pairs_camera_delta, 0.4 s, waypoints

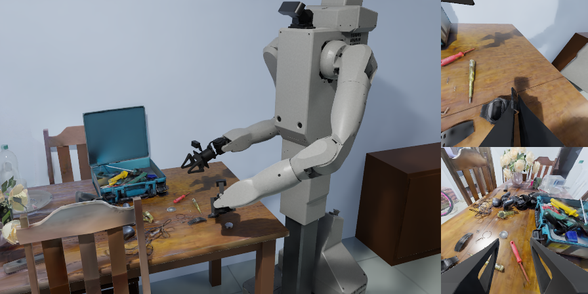R -159 103 1862, -76 51 -39, -59 -31 74, 56. L 15 251 1736, 5 14 99, 99 -10 -4, 5. Base. Head -23 60. Camera 894, 0 -94 -34

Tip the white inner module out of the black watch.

R: position x=+0 y=+0 z=+0 rotation rx=+0.1 ry=-0.2 rz=+0.0 grip=-1 | L: position x=+5 y=+4 z=+7 rotation rx=+0.7 ry=-0.3 rz=+2.3 grip=-5 | head pan=+0.1 tilt=-0.1
